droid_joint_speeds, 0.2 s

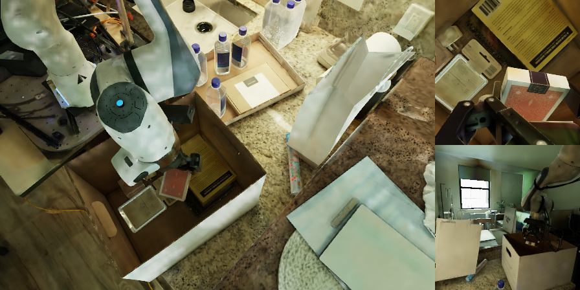R joints 61 13 -66 -133 30 133 26, 501 -12 232, -2 16 -99, 79 60 9, 72. Camera 756 -140 883, -31 33 -89, 74 68 -1

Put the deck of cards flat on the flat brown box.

[0.24, -0.77, 0.08, 0.06, -0.73, -0.23, 0.89, 0.43]
